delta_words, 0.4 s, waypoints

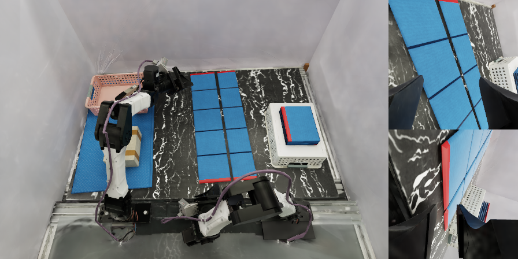R 38 931 287, -7 39 92, -7 -92 38, 27. L -85 829 744, 66 35 66, 64 -72 -26, 76. Camera 960, -4 85 52, 100 5 0

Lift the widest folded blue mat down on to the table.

R right 34 up 50 away 36 tipnear 4 cw 10 tipleft 1 close 27 L right 31 up 12 near 7 tipaway 17 cw 8 tipleft 7
